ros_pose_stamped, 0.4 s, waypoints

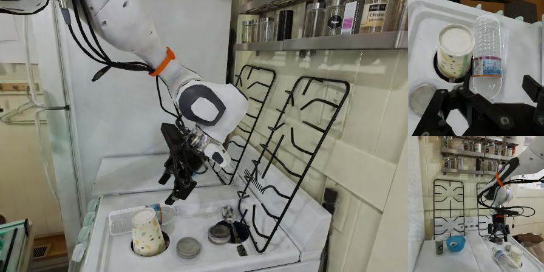R 452 43 108, -50 22 -84, 10 98 20, 80. Camera 258 -541 488, 45 84 -32, 89 -46 5
pose: {position: {x: 0.4524, y: 0.0432, z: 0.1082}, orientation: {x: -0.020, y: -0.958, z: -0.108, w: 0.266}}
gripper: {position: 0.0796}

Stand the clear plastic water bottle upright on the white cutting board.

pose: {position: {x: 0.4400, y: 0.0567, z: 0.0249}, orientation: {x: -0.016, y: -0.949, z: -0.114, w: 0.295}}
